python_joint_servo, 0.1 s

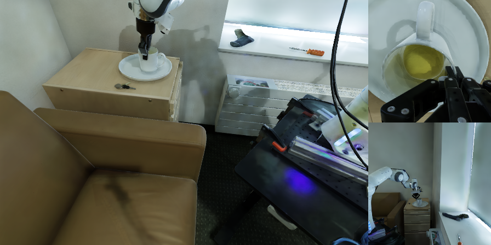R joints 7 60 12 -65 -14 132 -21, 772 206 129, 12 4 -99, -64 76 -5, 6. Camera 106 624 519, 47 -50 -72, -68 -73 6
arm.servo_j([0.125, 1.052, 0.208, -1.136, -0.244, 2.300, -0.359])
arm.gripper.move(0.006)

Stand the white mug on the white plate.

arm.gripper.move(0.045)
